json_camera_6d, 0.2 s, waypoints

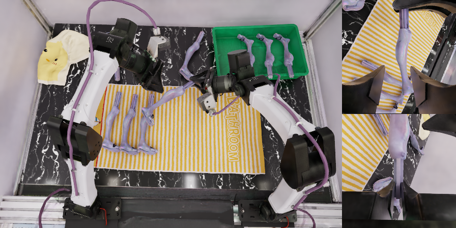R 78 -116 842, -89 5 46, -37 -68 -63, 12. L -43 -99 794, 73 24 64, 43 57 -70, 51. Camera 911, 1 -31 -95
{"right": {"position": [0.078, -0.116, 0.842], "rotation": [-0.286, 0.731, -0.620, -0.365, -0.681, -0.634], "gripper": 0.012}, "left": {"position": [-0.043, -0.099, 0.794], "rotation": [0.530, -0.788, -0.314, 0.430, 0.569, -0.701], "gripper": 0.051}}

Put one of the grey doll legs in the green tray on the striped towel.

{"right": {"position": [0.078, -0.116, 0.842], "rotation": [-0.286, 0.731, -0.620, -0.365, -0.681, -0.634], "gripper": 0.000}, "left": {"position": [-0.021, -0.086, 0.816], "rotation": [0.513, -0.786, -0.344, 0.380, 0.568, -0.730], "gripper": 0.052}}
